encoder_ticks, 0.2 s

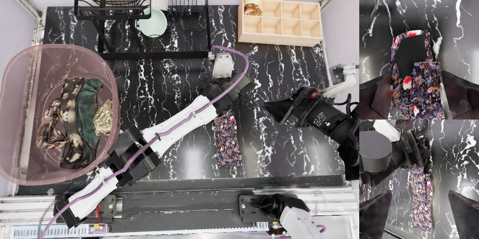R joints -14 63 53 -32 -35 9, 299 -270 207, 72 42 -56, 12 -86 -49, 87. L joints -53 149 129 -38 -26 -50, 404 -147 24, 65 -12 -75, 1 -99 17, 69. Camera 155 8 718, 19 -2 -98, 0 -100 2
1893,2770,2646,1681,1654,2146,87,1440,3747,3518,1616,1747,1482,69

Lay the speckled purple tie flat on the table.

1893,2770,2646,1681,1655,2146,87,1440,3749,3521,1606,1745,1482,28
